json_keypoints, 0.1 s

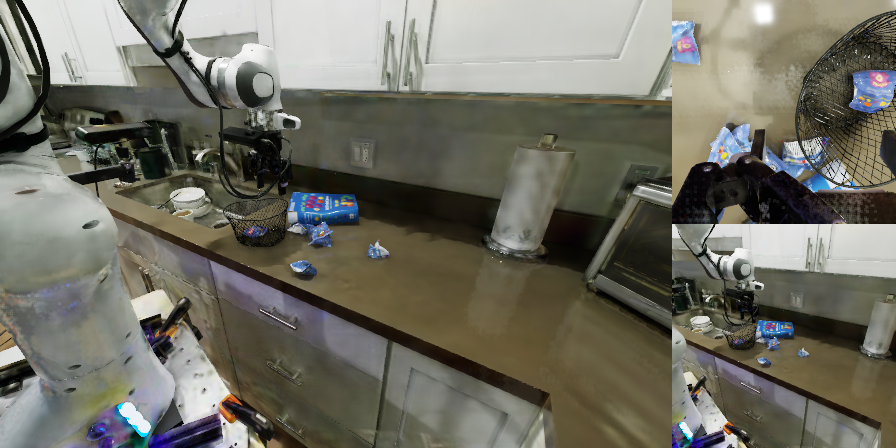R 439 232 182, 0 2 -100, -17 99 2, 84. Camera 49 -420 448, 63 63 -45, 71 -70 1
{"arm": {"points": [439.5, 229.1, 302.0, 447.8, 180.6, 180.9, 430.1, 283.0, 183.3]}}

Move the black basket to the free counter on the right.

{"arm": {"points": [455.5, 200.8, 268.3, 457.6, 188.7, 144.6, 445.0, 251.9, 155.5]}}
